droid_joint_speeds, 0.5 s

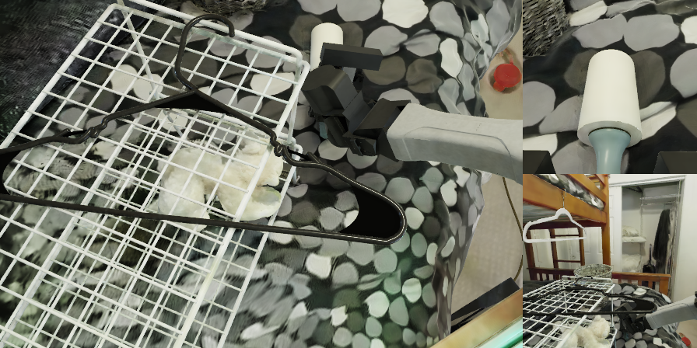R joints 24 143 107 -5 44 39, 595 156 325, 78 -41 -46, -52 -84 -12, 21. Camera 209 503 1074, 37 -20 -91, -48 -88 0

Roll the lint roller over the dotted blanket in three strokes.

[0.00, -0.08, -0.04, 0.02, -0.04, 0.04, 1.00]
